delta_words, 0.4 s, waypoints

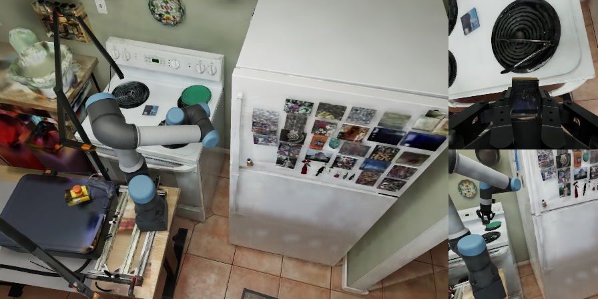R -268 1268 1001, -22 90 37, 84 37 -39, 31. Camera 1481, 0 81 58, 100 0 0

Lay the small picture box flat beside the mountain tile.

R left 32 down 62 away 161 tipnear 15 ccw 13 tipright 6 close 11
